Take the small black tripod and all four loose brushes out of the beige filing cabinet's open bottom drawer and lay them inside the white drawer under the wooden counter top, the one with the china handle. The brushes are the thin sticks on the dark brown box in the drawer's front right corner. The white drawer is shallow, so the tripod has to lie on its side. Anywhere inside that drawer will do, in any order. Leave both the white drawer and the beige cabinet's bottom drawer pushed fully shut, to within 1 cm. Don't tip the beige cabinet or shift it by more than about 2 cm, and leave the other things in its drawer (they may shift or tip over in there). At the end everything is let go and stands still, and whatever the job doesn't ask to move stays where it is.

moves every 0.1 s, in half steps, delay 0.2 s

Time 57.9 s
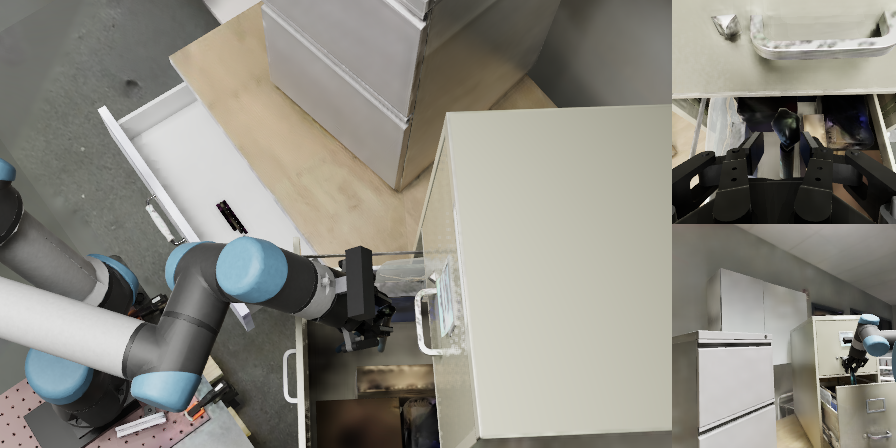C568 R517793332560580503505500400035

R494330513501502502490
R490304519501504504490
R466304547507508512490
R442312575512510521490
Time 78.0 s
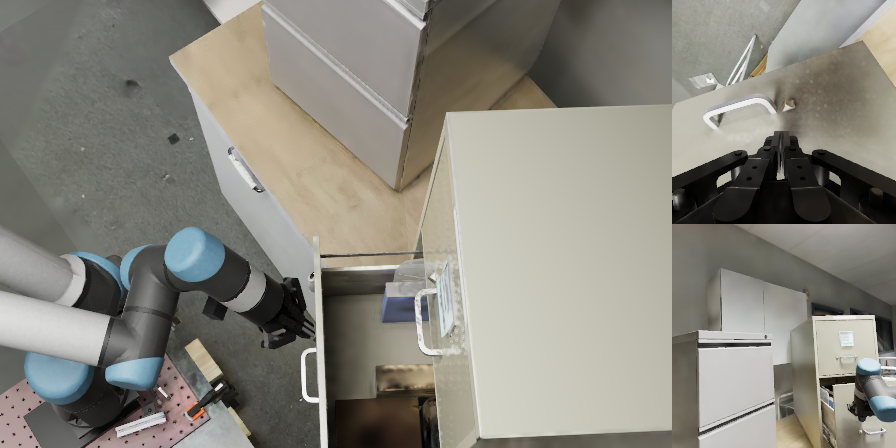C568 R489840338555582484529500596001

R598500504
R599500504
R599500504
R599500504
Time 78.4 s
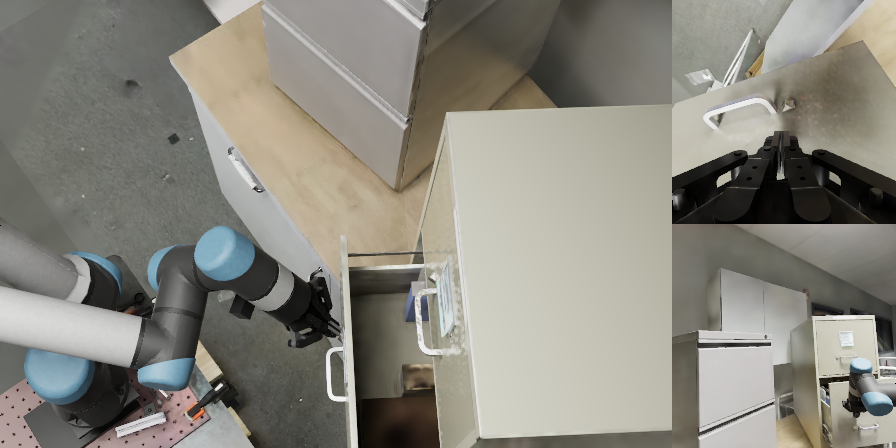C568 R500840339555582484529500596001

R599500504
R598500504
R596500505
R589500503
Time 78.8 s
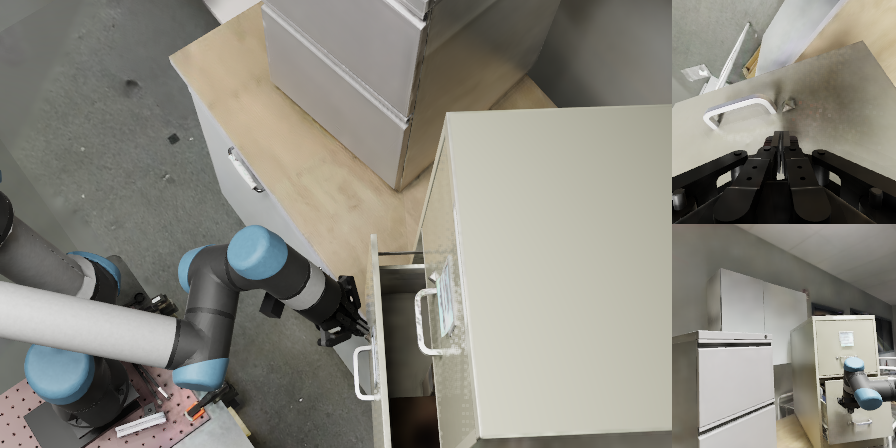C568 R511840340555582484529500596001

R581500504
R567500503
R558500502
R543500501
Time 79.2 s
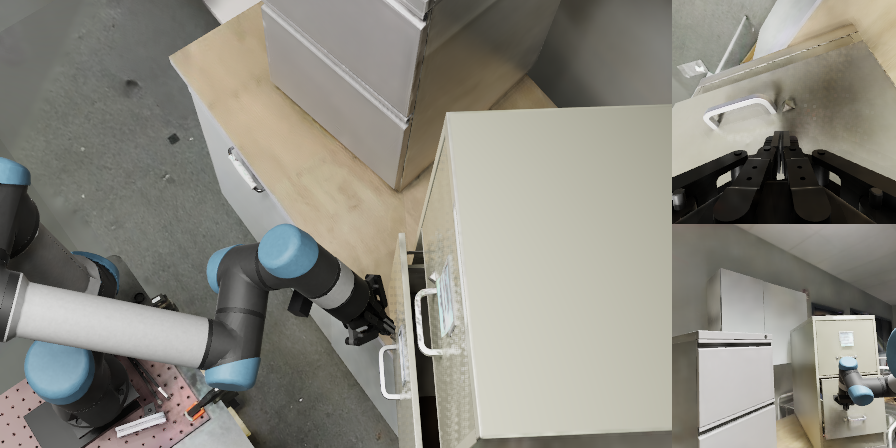C568 R522840340555582484529500596001

R534500500
R522500501
R515500499
R508500499
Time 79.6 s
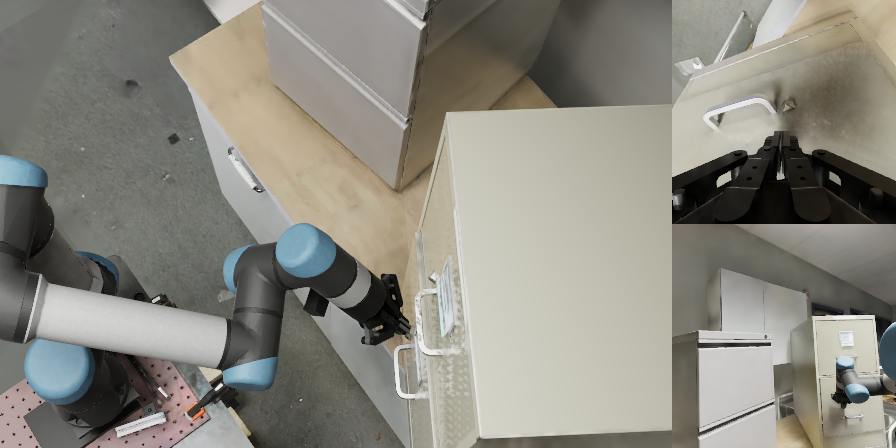C568 R528840340555582484529500596001

R504500500
hold
hold
hold
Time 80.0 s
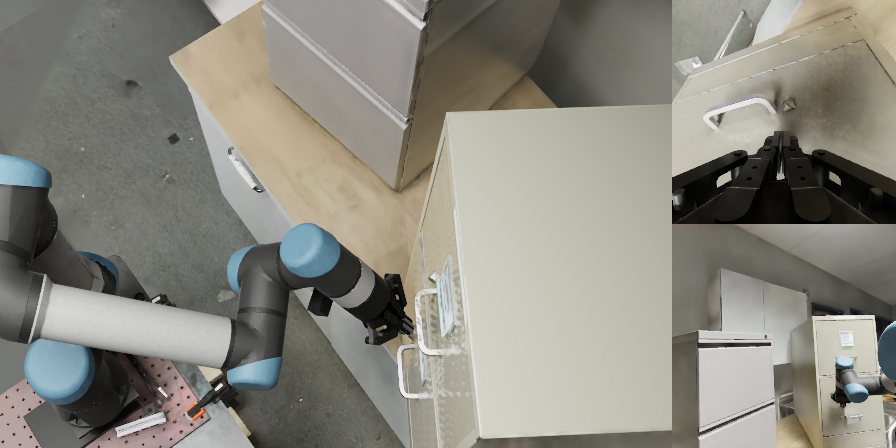C568 R529840340555582484529500596001

R478500498
R454498498
R415484495500500500540
R382470492500500500540
R367454492500500500540
R361444492500500500540
R378448494500500500540
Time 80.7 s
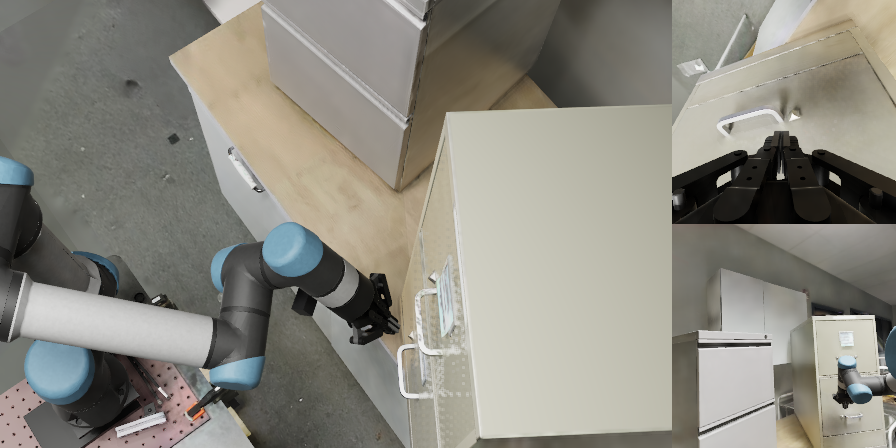C568 R521838340555582483529500596008

R398456495500500500540
R428470497500500500540
R454482498500500500540
R473492497500500500531
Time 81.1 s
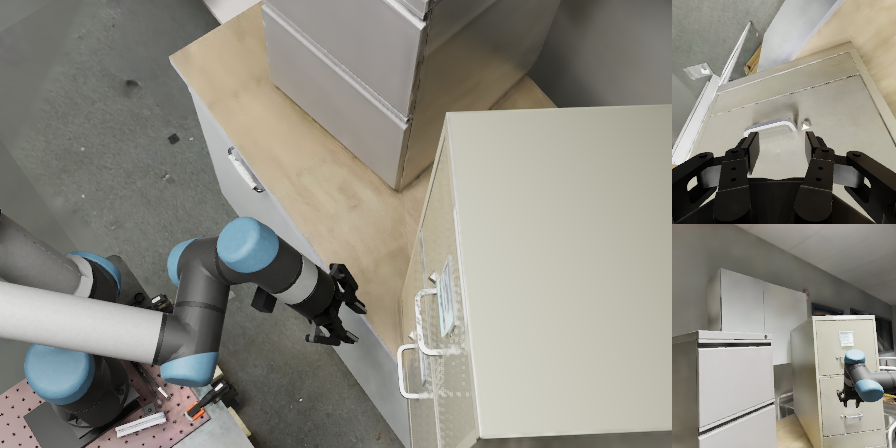C568 R506831339555582483529500596048

R485498499500500500516
R491500499
R496502500
hold
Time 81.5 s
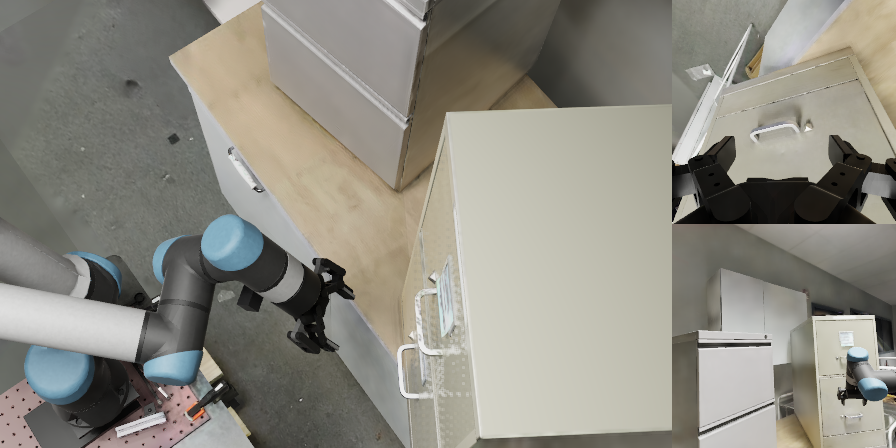C568 R502829339555582484529500596083

hold
hold
hold
hold
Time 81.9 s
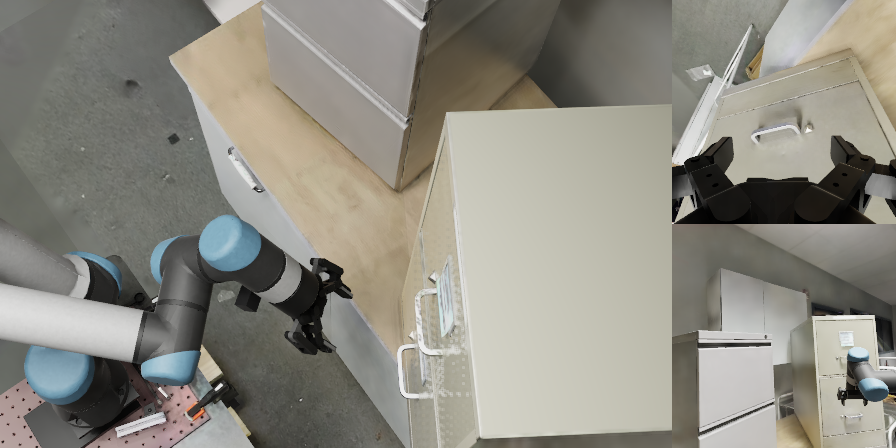C568 R502830339555582484529500596085

hold
hold
hold
hold
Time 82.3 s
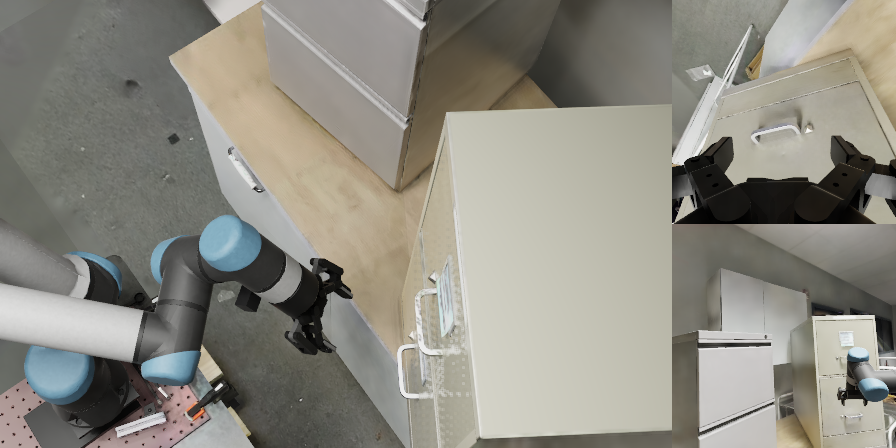C568 R502830339555582484529500596085

hold
hold
hold
hold
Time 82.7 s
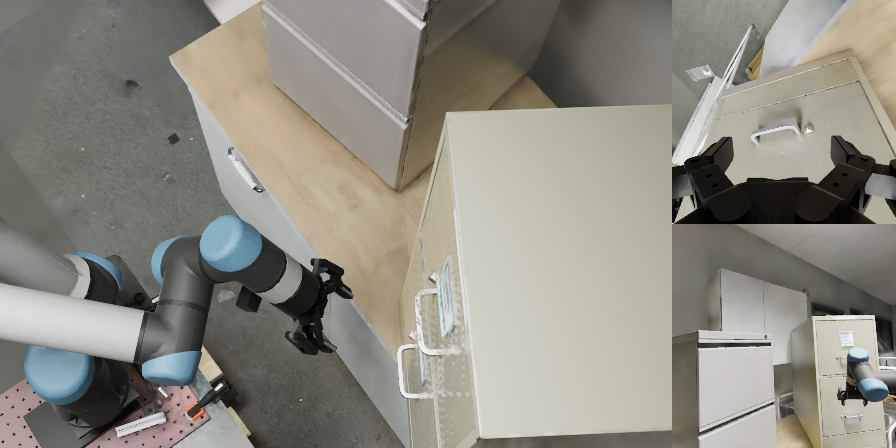C568 R502830339555582484529500596085

hold
hold
hold
hold
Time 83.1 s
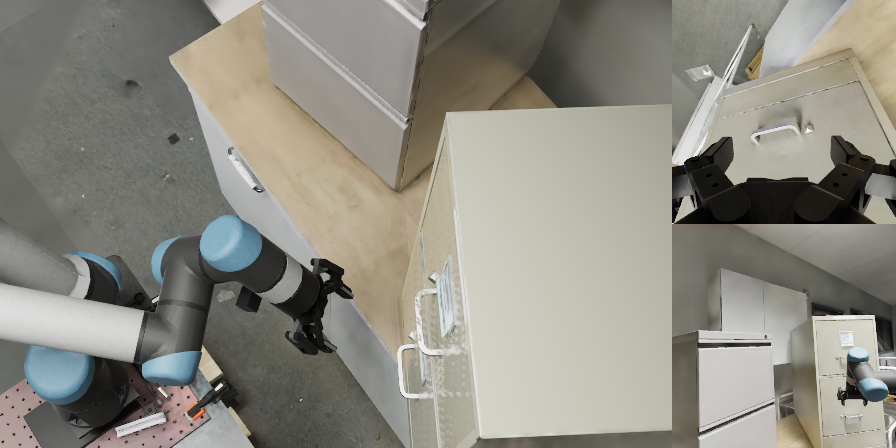C568 R502830339555582484529500596085

done
